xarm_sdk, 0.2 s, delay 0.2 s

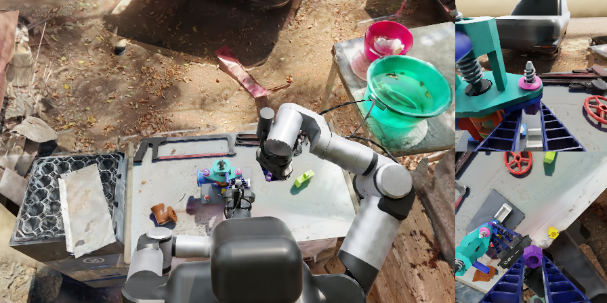R 362 -127 303, 0 -1 -100, -75 -67 0, 24. L 430 -32 138, 98 -7 -18, -7 -100 0, 25. Camera 18 17 1204, 44 -1 -90, -6 -100 -2
right.set_servo_cartesian([362.0, -127.3, 302.7, 179.8, -0.3, -48.2])
right.set_gripper_position(194)
left.set_servo_cartesian([429.6, -32.4, 138.0, 179.9, -79.9, -3.8])
left.set_gripper_position(203)

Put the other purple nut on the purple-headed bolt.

right.set_servo_cartesian([392.1, -91.3, 292.6, 180.0, -0.4, -52.6])
right.set_gripper_position(85)
left.set_servo_cartesian([429.4, -32.5, 137.9, 179.9, -79.9, -3.8])
left.set_gripper_position(80)
